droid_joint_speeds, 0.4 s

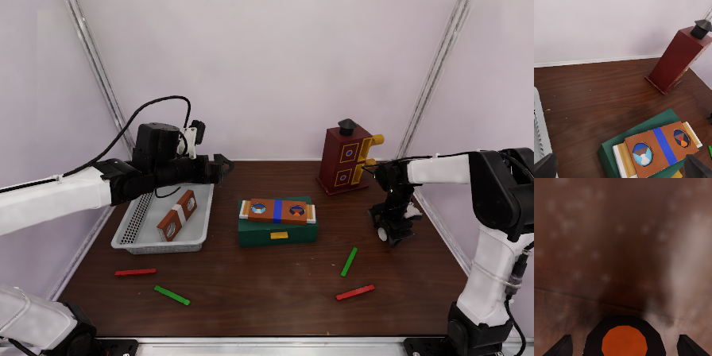R joints 8 109 70 -52 2 82, 322 -360 22, -2 -4 -100, -96 -27 3, 76. L joints -36 78 61 -8 -1 -19, 356 143 266, 74 -52 -42, -43 -85 29, 94. Camera -176 10 659, 77 0 -63, 0 -100 0

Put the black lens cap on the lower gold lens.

[0.02, 0.01, 0.00, -0.01, 0.03, 0.01, 0.20, 0.00, 0.00, 0.00, 0.00, 0.00, 0.00, 0.00]
